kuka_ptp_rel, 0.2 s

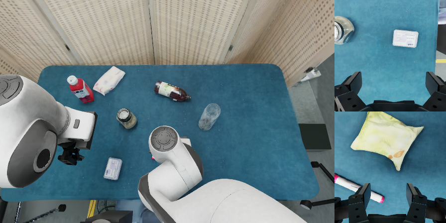R joints 14 -5 25 -158 3 154 75, 310 -10 96, 0 0 -100, -100 -10 0, 50. L joints 0 -42 -1 -154 1 112 46, 321 247 302, -1 2 -100, -100 4 2, 85. Camera 193 -20 870, 39 1 -92, 2 -100 0

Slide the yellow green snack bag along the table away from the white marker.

R: PTP_REL {A1 0.18, A2 1.32, A3 -0.24, A4 0.15, A5 -1.15, A6 1.10, A7 0.54}
R: GRIP(50.0)
